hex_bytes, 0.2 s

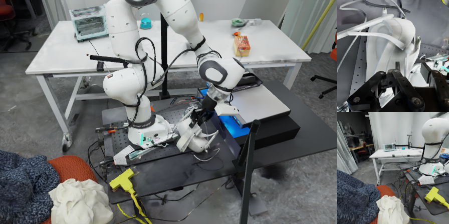R 123 765 732, -45 88 -17, -73 -47 -50, 43. Camera 888, 0 68 73, 100 0 0

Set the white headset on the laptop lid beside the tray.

7FF8007F9800800800832
